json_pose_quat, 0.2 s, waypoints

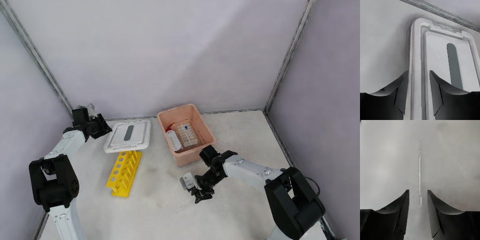R 225 -71 64, -26 69 -67, 94 35 0, 30. L 583 346 107, 76 -9 -64, 18 -92 35, 35. Camera -76 -19 853, 68 -2 -73, -6 -100 -3
{"right": {"position": [0.225, -0.071, 0.064], "rotation": [0.333, -0.520, -0.752, -0.229], "gripper": 0.030}, "left": {"position": [0.583, 0.346, 0.107], "rotation": [0.123, 0.892, 0.155, 0.406], "gripper": 0.035}}

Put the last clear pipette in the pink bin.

{"right": {"position": [0.229, -0.065, 0.057], "rotation": [0.326, -0.514, -0.758, -0.236], "gripper": 0.031}}
